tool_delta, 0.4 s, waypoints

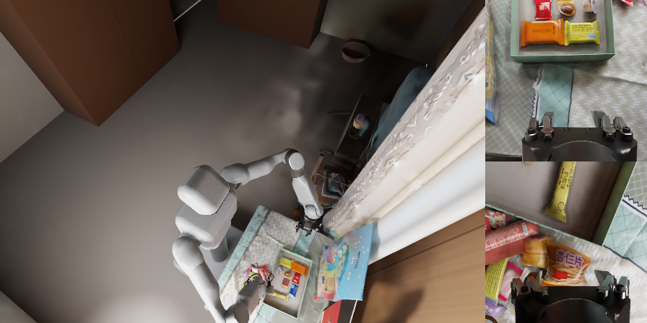R 80 1832 176, 0 100 -4, -2 -4 -100, 81. L 388 1728 528, -10 98 -17, -92 -2 40, 56. Camera 1858, 0 84 54, 100 0 0

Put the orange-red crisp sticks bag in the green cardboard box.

R499499502500500500499 L500500500500500500501
